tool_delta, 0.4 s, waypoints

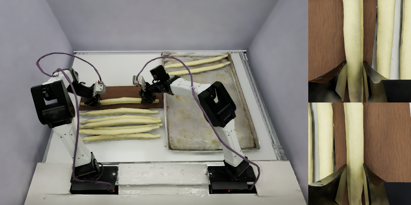R -61 817 487, -80 61 1, 3 3 100, 27. L -286 820 473, 68 73 7, 12 -1 -99, 27. Camera 859, 1 87 50, 100 -1 0

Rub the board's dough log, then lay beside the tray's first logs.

R544502467499501497494 L535499467501500500494
